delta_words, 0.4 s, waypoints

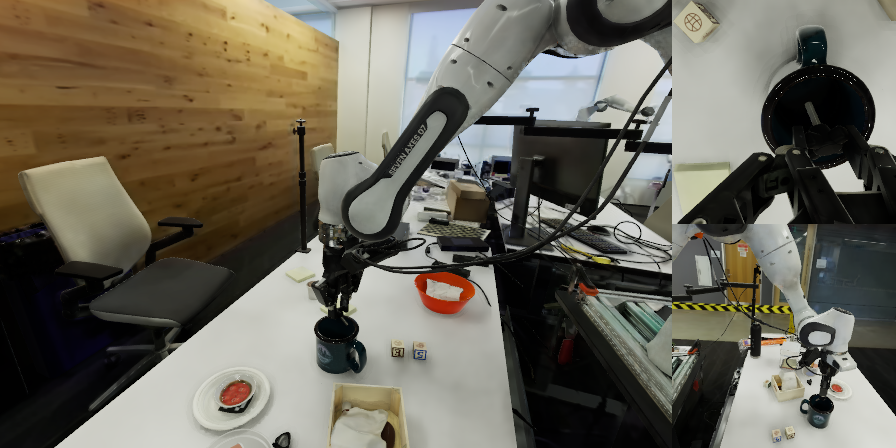R 10 424 625, 0 100 0, -72 0 -69, 33. Camera 564, 0 33 94, 100 -1 0

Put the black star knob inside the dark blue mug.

R left 10 down 51 away 4 tipaway 0 close 33
